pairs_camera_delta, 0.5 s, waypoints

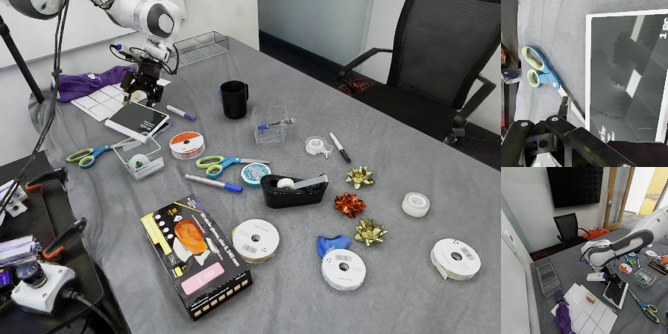R -373 -189 1068, -37 93 8, 46 11 88, 87. Camera 608, -5 -74 -67

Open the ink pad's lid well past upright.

position x=+2 y=-7 z=-5 rotation rx=-0.4 ry=-0.9 rz=-0.3 grip=+1
